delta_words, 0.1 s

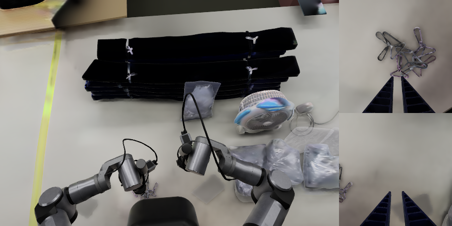R 73 1159 332, -10 96 26, 95 1 32, 22. L -164 1240 240, 3 100 3, 66 0 -75, 17. Camera 1299, -1 90 44, 100 1 0

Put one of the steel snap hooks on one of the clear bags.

R close 1 L right 11 down 21 away 2 tipaway 0 close 1
